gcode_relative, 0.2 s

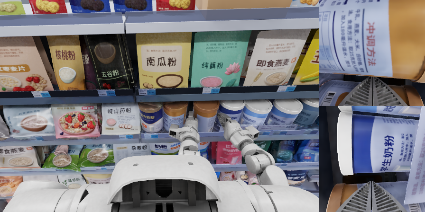R 600 -309 115, 97 19 -17, -16 -4 -99, 0. L 627 -160 110, 97 -18 -18, 17 -3 98, 0. Camera -104 2 795, 76 1 -65, -1 -100 -2

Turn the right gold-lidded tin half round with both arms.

T1 G91 G1 X-20.2 Y3.4 Z0.3
T2 G91 G1 X20.0 Y-0.3 Z-0.1
